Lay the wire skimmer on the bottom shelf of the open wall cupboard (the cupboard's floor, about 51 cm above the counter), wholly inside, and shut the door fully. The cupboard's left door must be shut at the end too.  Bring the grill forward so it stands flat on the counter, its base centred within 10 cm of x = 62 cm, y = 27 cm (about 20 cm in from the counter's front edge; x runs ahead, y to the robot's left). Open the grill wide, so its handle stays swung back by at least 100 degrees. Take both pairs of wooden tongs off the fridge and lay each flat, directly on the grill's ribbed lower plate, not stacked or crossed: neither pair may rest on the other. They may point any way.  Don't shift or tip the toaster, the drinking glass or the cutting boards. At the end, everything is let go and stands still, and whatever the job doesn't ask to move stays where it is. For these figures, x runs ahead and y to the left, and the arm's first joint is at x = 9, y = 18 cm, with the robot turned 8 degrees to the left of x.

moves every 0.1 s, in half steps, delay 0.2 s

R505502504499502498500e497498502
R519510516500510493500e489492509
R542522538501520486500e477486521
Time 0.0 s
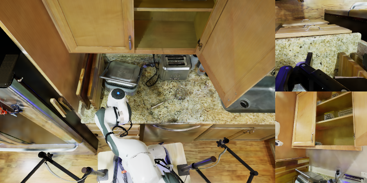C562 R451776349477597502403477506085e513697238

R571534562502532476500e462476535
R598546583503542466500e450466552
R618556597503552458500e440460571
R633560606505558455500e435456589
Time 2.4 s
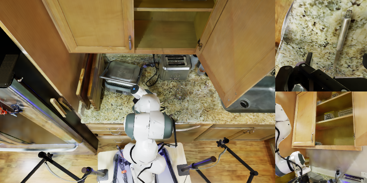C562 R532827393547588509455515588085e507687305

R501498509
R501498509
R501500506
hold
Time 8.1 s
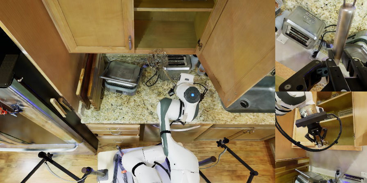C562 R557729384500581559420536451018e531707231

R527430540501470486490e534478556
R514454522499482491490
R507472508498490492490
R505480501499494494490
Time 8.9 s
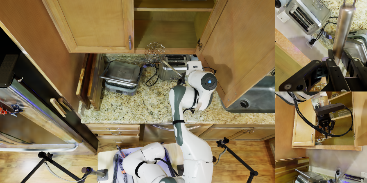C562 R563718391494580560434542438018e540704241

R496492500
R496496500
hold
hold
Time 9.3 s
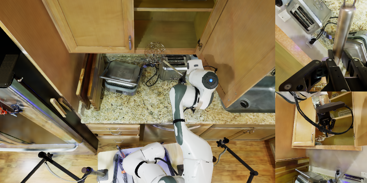C562 R562717391494580560435542437018e540703241

hold
hold
hold
hold
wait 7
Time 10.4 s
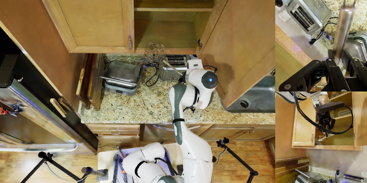C562 R562716392495580560435543438018e538702243

hold
R488500531503504498490
R480500559504510495490
R466500610509518492490
R456502651510526489490
R451506682511530487490
R451506696511532484490
R459502698511524484490
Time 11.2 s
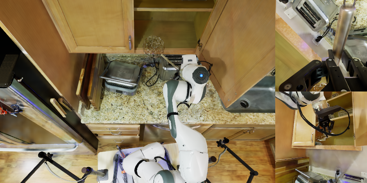C562 R556716406501577564431547445018e535696251

R465494697510518485490
R474490692507502489490
R481486687506490491490
R487484679503474493490
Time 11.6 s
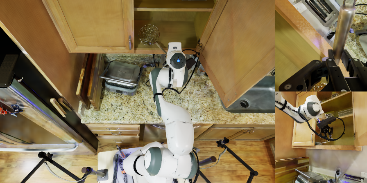C562 R547719432510574566430552452018e526688273

R500488654500470493490
R500474627503472489490
R501468609501470486490
R491466590500472484490
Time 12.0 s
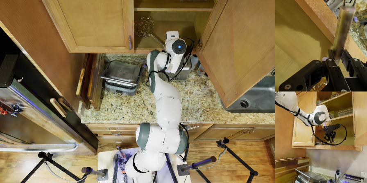C562 R545722453496574567434549442018e516686295

R490474602498462485490
R492496603496464486490
R495514604494468487490
R497532588494480487490
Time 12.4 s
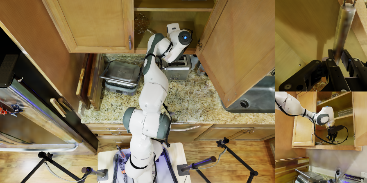C562 R542718465484574566446549432018e504691314

R494536571495488489490
R493520546498494489490
R493500527500496493490
R496486512501496495490
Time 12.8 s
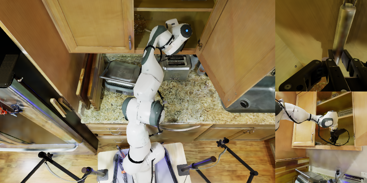C562 R541726476482576562453549427018e502698328

R499486505
R499486503501496497525
R499488503501498497525
R498490504501498497525
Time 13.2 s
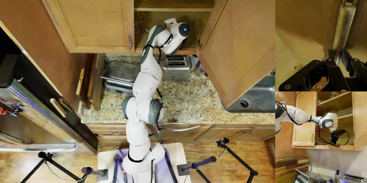C562 R541725477482576562454550426021e502700330

R498496504499498498517
R500482481500498500509
R505464462504496502500
R506454440510492508500
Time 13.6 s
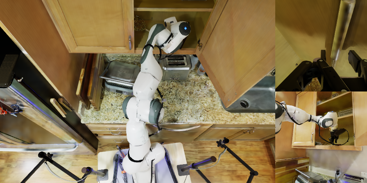C562 R541723477482576563455550426043e502699329

R504452422517486516500
R500456400526478527500
R489464385534470536500
R483470377539466542500
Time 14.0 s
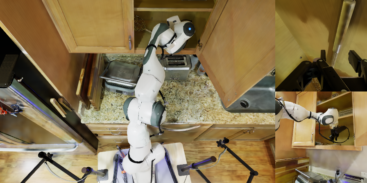C562 R543714471477571567457554428043e505695323

R476474372542466542500
R480474355541468536460
R484472339538470528460
R498472323533478515460
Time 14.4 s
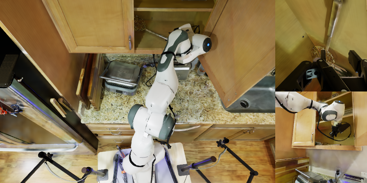C562 R547706456457552574459561433041e513688305

R509472314530486503469e569498278
R520476310522496489478e550512275
R527480310517504478488
R532484314514508473500
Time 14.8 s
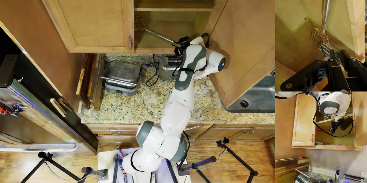C562 R553698432451540577462570440004e520686281

R535490319514510468500
R540496323511512468500
R543500329511514468500
R550502336509514469500
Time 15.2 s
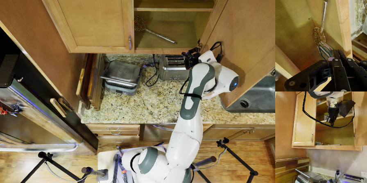C562 R564689402464541584472581448000e519691254

R558504341509512469500e473568371
R567508349508510471500e483566391
R575510354507508473500
R587516363504506476500
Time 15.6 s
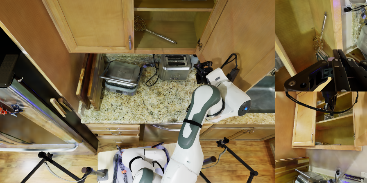C562 R576683377479542589483588455000e514698237

R600520371502504480500
R614520384501502483500e535536462
R627518392498502485500e553530475
R634518402499500487500
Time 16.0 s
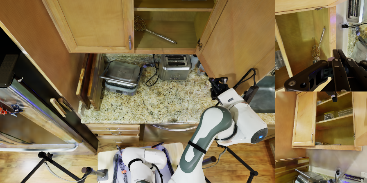C562 R593680354490541591492591459000e513703229

R636516412498498489500
R632516429498496489500
R629516443497496490500e606524508
R622518473496496493500e614522517
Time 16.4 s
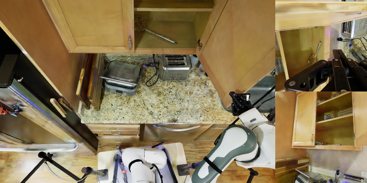C562 R613679336496540592498592460000e520706227

R614520499495494496500
R608524535496492500500
R605526558497494502500
R592528582495494503500e616512563
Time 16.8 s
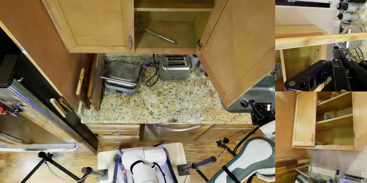C562 R629678331498539592502592461000e532708230

R576530599492496502500e603510566
R547528616492496502500
R525528630492498507500
R510530628494500509500
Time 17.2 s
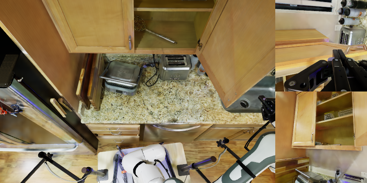C562 R638678339497540592505592461000e542709236

R500532624492504507500e537496541
R503534594492504507500e528500530
R506536567494504506500
R505536546495502508500
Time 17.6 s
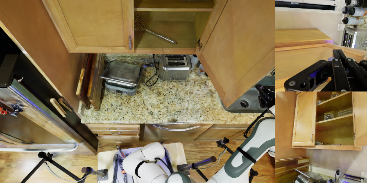C562 R637677353496540591505591460000e547709241

R507536535495502508500
R506536536495502508500
R506536536495502508500
R505532535497502507500
